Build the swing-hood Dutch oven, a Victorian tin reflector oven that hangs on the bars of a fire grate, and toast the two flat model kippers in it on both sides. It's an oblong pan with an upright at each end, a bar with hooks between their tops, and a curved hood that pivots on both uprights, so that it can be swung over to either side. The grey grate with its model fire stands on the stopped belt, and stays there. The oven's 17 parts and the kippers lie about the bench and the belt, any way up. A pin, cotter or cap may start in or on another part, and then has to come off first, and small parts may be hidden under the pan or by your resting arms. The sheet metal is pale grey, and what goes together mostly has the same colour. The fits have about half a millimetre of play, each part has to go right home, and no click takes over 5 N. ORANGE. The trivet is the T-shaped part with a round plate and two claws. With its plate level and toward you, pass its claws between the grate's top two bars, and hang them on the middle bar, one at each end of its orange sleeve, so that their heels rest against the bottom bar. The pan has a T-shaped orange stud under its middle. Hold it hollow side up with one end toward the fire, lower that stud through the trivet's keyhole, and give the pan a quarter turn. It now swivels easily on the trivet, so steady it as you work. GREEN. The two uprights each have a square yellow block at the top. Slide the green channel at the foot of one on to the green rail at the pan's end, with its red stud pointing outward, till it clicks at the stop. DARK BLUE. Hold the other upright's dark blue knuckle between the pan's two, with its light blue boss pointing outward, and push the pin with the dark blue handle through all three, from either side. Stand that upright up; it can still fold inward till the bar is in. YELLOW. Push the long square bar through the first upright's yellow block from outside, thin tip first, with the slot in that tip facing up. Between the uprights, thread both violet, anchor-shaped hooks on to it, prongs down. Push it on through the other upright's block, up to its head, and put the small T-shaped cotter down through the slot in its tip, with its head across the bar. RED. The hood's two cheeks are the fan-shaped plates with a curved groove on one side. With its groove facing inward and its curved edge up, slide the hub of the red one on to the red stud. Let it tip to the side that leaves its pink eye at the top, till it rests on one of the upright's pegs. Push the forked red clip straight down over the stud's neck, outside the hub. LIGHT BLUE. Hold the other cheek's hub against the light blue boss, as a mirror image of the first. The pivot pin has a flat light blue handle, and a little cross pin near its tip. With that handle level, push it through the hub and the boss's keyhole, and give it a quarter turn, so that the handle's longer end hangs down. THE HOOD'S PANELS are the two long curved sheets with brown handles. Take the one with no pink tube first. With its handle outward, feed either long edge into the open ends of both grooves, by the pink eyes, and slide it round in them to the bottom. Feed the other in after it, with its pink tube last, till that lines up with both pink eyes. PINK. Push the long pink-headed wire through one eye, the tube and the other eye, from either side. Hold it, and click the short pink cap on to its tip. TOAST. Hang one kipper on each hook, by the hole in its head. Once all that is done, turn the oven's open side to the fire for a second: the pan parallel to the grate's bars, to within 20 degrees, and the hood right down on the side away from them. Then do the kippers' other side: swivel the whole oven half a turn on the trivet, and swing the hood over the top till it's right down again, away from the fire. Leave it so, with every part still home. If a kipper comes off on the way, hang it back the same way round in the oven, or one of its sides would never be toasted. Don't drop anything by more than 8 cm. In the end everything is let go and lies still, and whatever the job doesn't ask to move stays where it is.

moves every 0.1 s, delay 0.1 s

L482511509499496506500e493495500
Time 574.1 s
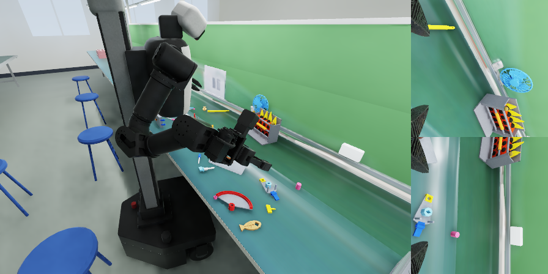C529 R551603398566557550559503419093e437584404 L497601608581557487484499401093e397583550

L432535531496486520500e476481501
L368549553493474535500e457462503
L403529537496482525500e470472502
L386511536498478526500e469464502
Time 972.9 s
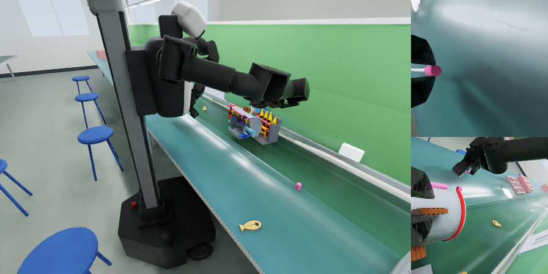C529 R567596516442544568580548537023e543541420 L440644587449571548442513419015e501527588

hold
hold
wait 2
R506502490497499497500e501495498
R523506464488498489500e503481491
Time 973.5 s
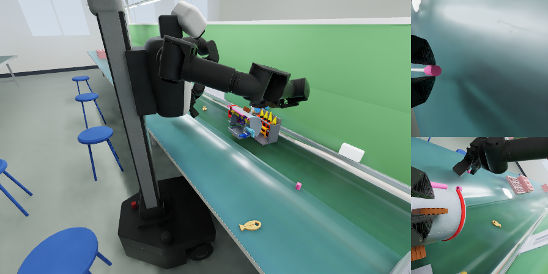C529 R567597516442545568580548537023e543539419 L440643587449571548442513419015e501527588

R545506432478498481500e503464481
R561496407472500476500e501454475
R564485397471502476500e497453473
R554478407476503481500e494460476
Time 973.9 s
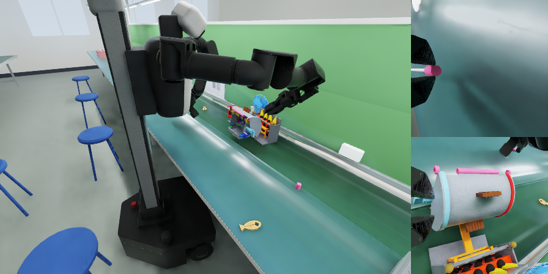C529 R586598486458578546591535524023e544527413 L440643587449571548442513419015e501527589

R534482439484503488500e495475486
R513492475493501495500e498490495
R501499496
hold
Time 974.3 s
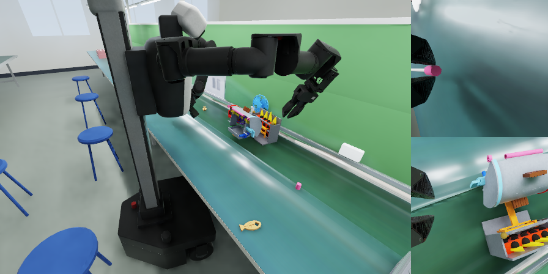C529 R598592465471591531596525516023e542517407 L440643587449571548442513419015e501527589

hold
hold
R499513494496500500500e501502502
R497544477484500497500e502507506
R495579451469499493500e504513510
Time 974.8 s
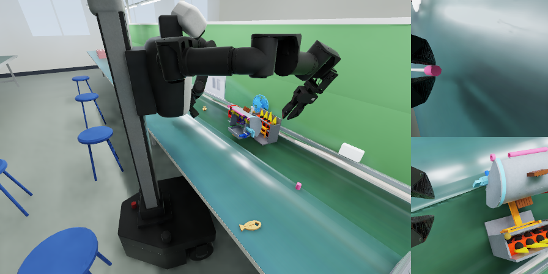C529 R598596462473593526596524514023e542518408 L440643587449571548442513419015e501527589

R491598428459493489500e504520514
R493593411455486484500e504523515
R499574408456480481500e503524514
R505551421461474481500e502523514
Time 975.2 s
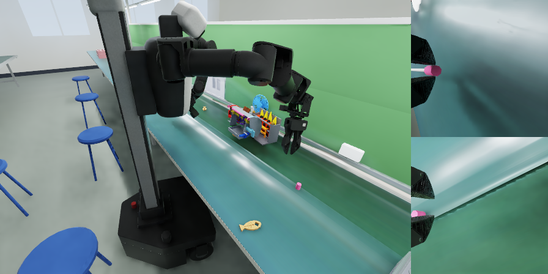C529 R599630431496595468598509515023e544525412 L440643587449571548442513419015e501527589

R508532444469472484500e501521512
R506518466478475488500e500516509
R502510483488484493500e500510505
R499505494495493498500e500504502
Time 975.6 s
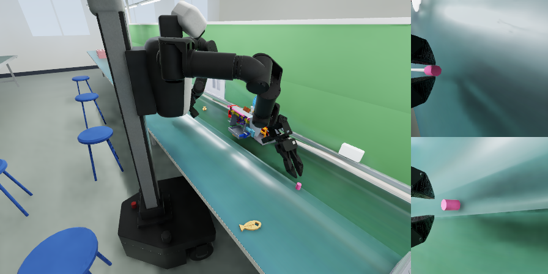C529 R603641411533572439588499547023e544532417 L440643587449571548442513419015e501527589

R500502499
hold
hold
hold
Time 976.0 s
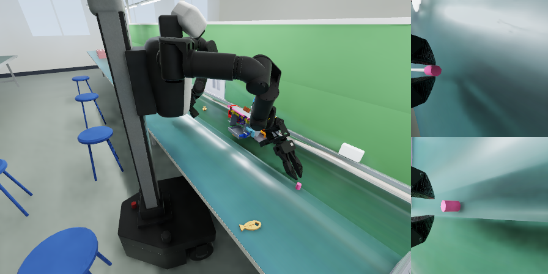C529 R603642410536570439586500550023e544533417 L440643587449571548442513419015e501527589

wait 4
R501505498500500500511
R502511496500501500511
R501513497500501500508
R501513498
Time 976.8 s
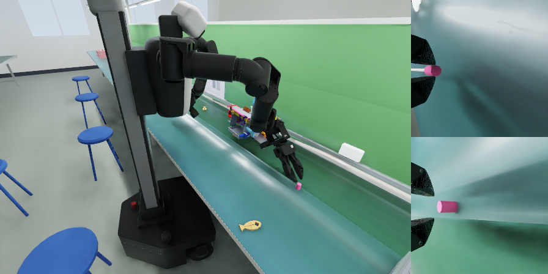C529 R604645409536570438587500550032e544535418 L440643587449571548442513419015e501527589

R501514497
R501512497
R502511495
R504510494
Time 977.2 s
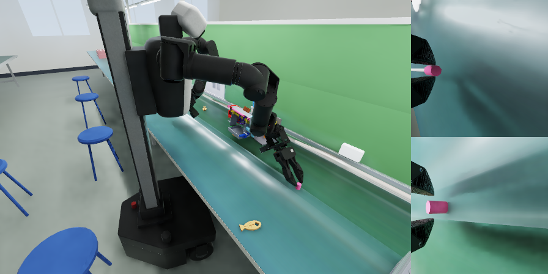C529 R604650407536570438587500550033e543539419 L440643587449571548442513419015e501527589

R502507495
R501504497
R501504498
R501502499501500500475
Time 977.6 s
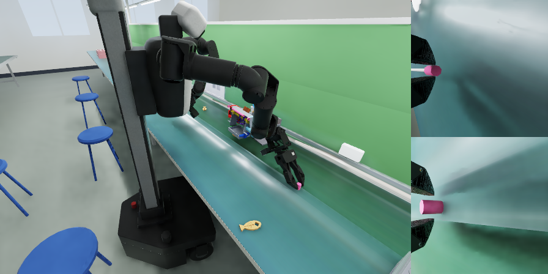C529 R606652405536570438587500550033e543541418 L440643587449571548442513419015e501527589

R500501500501500500475
R500500501500500500482
R499500501500500500489
R499501501500500500489
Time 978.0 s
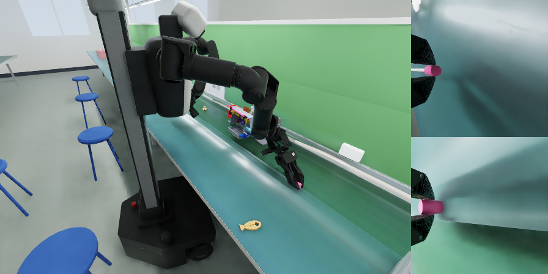C529 R606652405536570438587499550020e542542418 L440643587449571548442513419015e501527589

R499501500500501501489
R499495500
R500488500
R501483500
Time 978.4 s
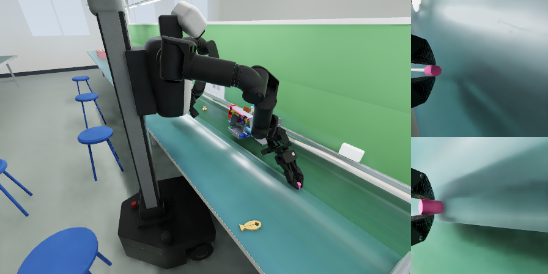C529 R605652405535570438587500549020e543541418 L440643587449571548442513419015e501527589

R502487500
R502488500
R501485500
R502482500
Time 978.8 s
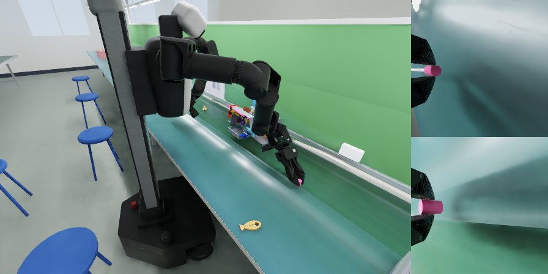C529 R605647405535571438587501549020e543537417 L440643587449571548442513419015e501527589

R502487500
R502493499
R501497499
hold
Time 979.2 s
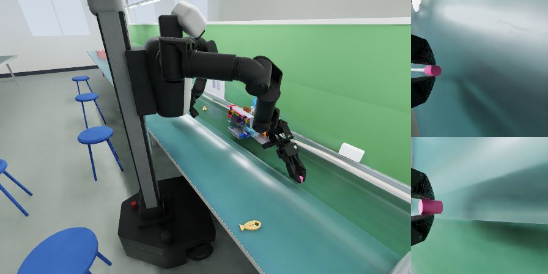C529 R605643405535570438587500549020e544533415 L440643587449571548442513419015e501527589

hold
hold
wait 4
L501499502500498500490e499497501
L502496507501493499490e497489505
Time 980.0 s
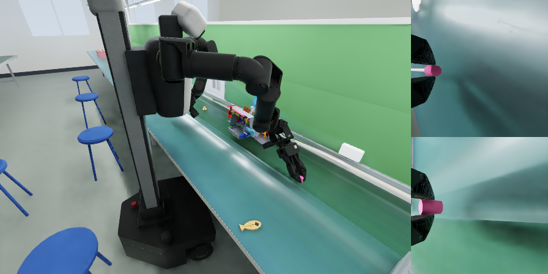C529 R606642405535570438587500549020e544533415 L440643587448571548443513419015e501526589

L504492513503486498490e493479509
L507488517504479497490e488470513
L512486518503473495490e482463516
L517485515501469493490e476459517
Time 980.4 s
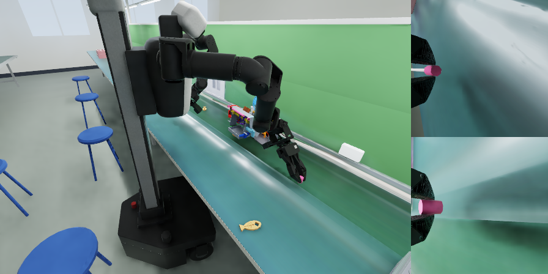C529 R606642405535570438587500549020e544533415 L441640591440571536464516408015e497517593

L524485510500466490490e471458517
L531485504498464487490e466459516
L539485499495464484490e462462515
L545484497493465482490e460467513
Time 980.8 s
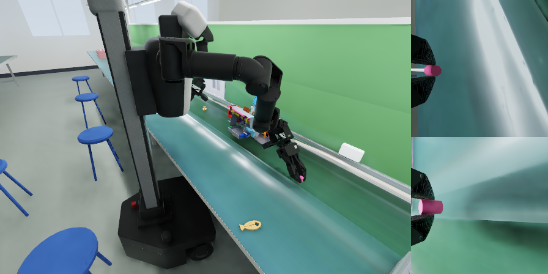C529 R606642405535570438587500549020e544533415 L451633592441581502515513402015e485501599

L549482497491467482490e461473511
L549481498491472482490e464479509
L545482500493477484490e469485507
L535485500494483488490e476490505
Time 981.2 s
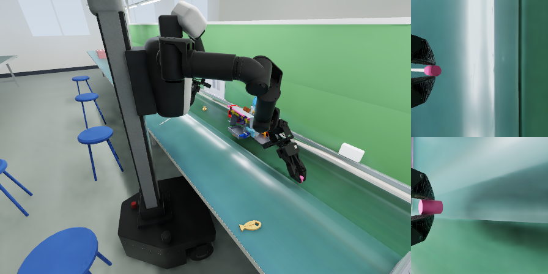C529 R606642405535570438587500549020e544533415 L470626589469590469556491418015e471491604

L521491502496490492490e486495503
L508496502499496497490e494498501
L502499502
hold
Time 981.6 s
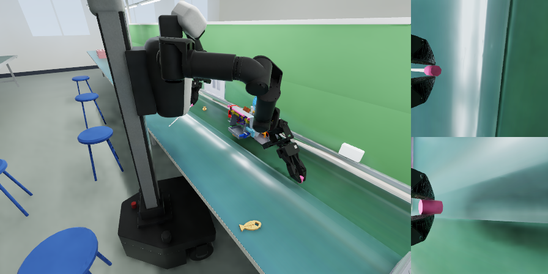C529 R606642405535570438587500549020e544533415 L477623589482591462565482426015e465488605

hold
hold
L503499499499498498490e496500501
L510498499496492494490e487500504
L518496501493483488490e476501508
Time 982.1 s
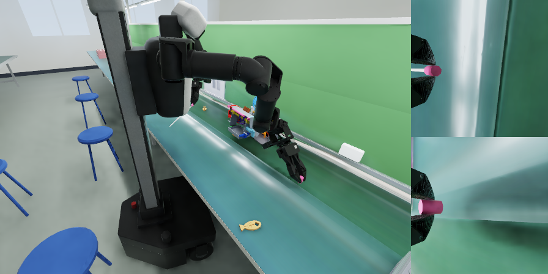C529 R606642405535570438587500549020e544533415 L479623589485590460567480428015e463489606

L526494505491476483490e466503510
L531490507488473480490e459508512
L535486511486471476490e456514512
L536483515485469474490e455519511
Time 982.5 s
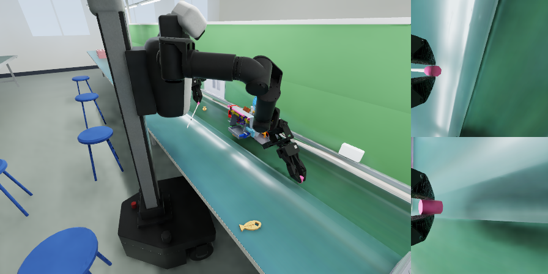C529 R606642405535570438587500549020e544533415 L491619589524581447577451459015e450491610

L532481517485470474490e458523510
L528481518486473475490e463527508
L522483517487477478490e470528506
L515485515489482481490e477526504
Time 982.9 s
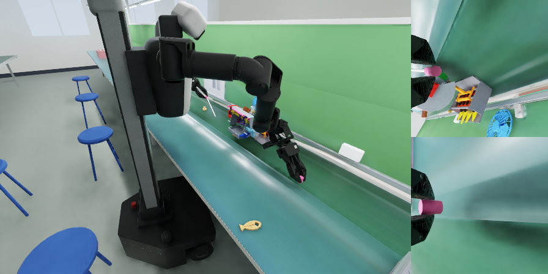C529 R606642405535570438587500549020e544533415 L505610596571552452560420502015e435499613

L509489512492487486490e485520503
L505495507496492492490e492512501
L502499503499496497490e497505501
hold
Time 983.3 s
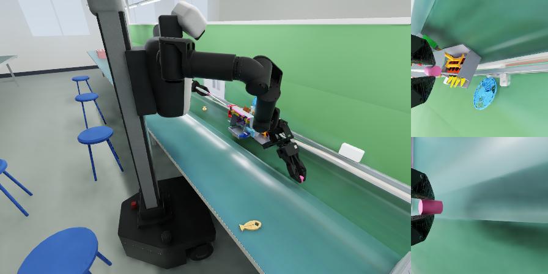C529 R606642405535570438587500549020e544533415 L509606600586534461543412519015e429506615

hold
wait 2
R498499503503501501490e500496496
R492495510508504506490e499486488
R488486524516507511490e497474479
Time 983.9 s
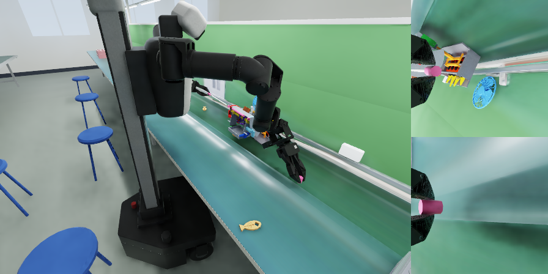C529 R604642406532573439588501548020e543531413 L509606600586533462543412520015e429507615

R487471542523508513490e494465472
R488455558528505513490e490461467
R489442568530501511490e486462466
R490435567528497508490e483467469
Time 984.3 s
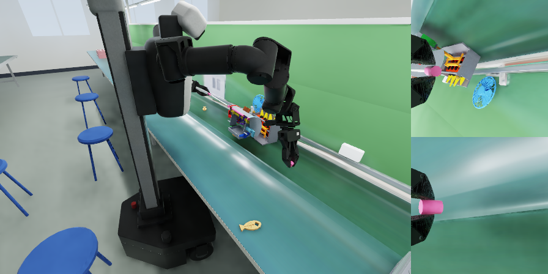C529 R596631424510593466591505541020e540519403 L509606600586533462543412520015e429507615

R492439556523495506490e485476475
R495458534514496503490e490486485
R499482513506499500490e495494494
R499497504
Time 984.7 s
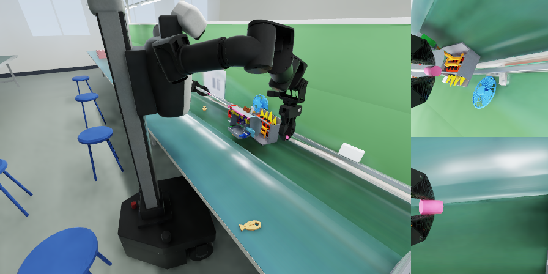C529 R593611442504600492589500546020e535510394 L509606600586533462543412519015e429506615

hold
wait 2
R494504506503499502490e500504499
R478514521511499509490e498514494
R459522538520499516490e496527487
